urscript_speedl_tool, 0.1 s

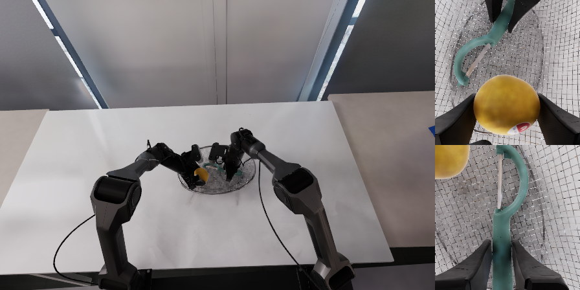R 21 892 486, -20 98 1, 21 4 98, 23. L -90 878 453, 56 83 4, 27 -13 -95, 63. Camera 923, -2 83 56, 100 2 0

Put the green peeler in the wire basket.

speedl(in_tool([0.005, 0.003, -0.002, 0.00, 0.00, 0.00]), a=5) # right
rq_move(159) # right
speedl(in_tool([0.000, 0.000, 0.000, 0.00, 0.00, 0.00]), a=5) # left
rq_move(52) # left
